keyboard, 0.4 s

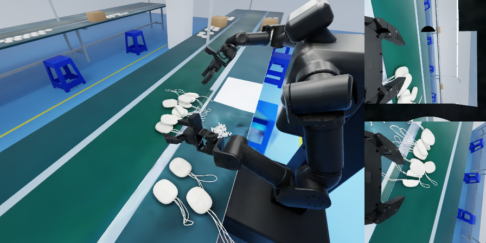R 132 560 1038, -56 83 5, 12 2 99, 108. L -67 562 578, -78 29 56, 59 3 81, 108. Camera 696, 0 67 74, 100 0 0

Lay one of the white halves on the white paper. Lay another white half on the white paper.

R> d5 f1 w6 e1 l1
